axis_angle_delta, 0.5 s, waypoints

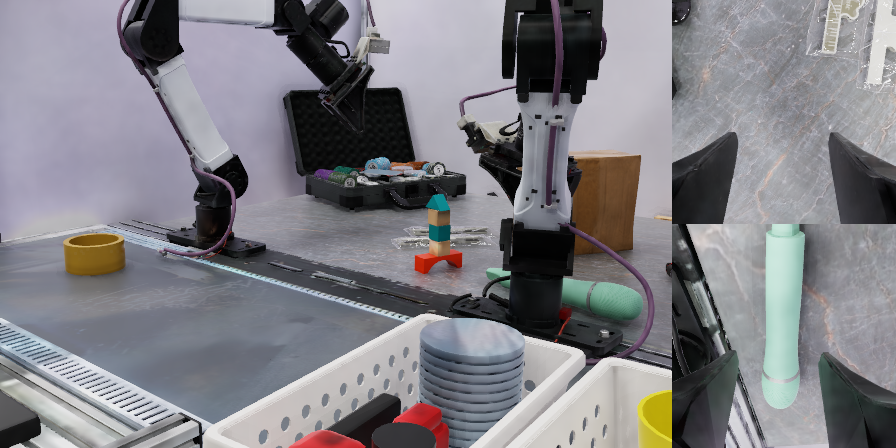R 127 -243 111, 3 23 -97, 99 -14 0, 53. L 269 207 207, 57 -41 -71, -58 -82 0, 60. Camera -809 -694 339, 73 64 -23, 66 -75 0

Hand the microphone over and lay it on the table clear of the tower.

done
